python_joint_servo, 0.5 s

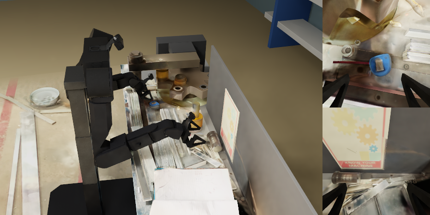R joints 2 4 -1 -113 -6 -1 42, 445 -221 198, 93 1 -36, 1 -100 -2, 99. L joints -26 -11 16 120 16 3 -59, 262 330 88, 61 11 -79, 18 -98 1, 86. Camera 68 -1545 1286, 12 82 -56, 99 -14 0
right.servo_j([0.026, 0.077, -0.013, -1.965, -0.097, -0.014, 0.738])
right.gripper.move(0.099)
left.servo_j([-0.449, -0.193, 0.272, 2.094, 0.288, 0.055, -1.028])
left.gripper.move(0.086)

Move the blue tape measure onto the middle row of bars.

left.servo_j([-0.293, -0.195, 0.203, 1.960, 0.233, 0.100, -1.255])
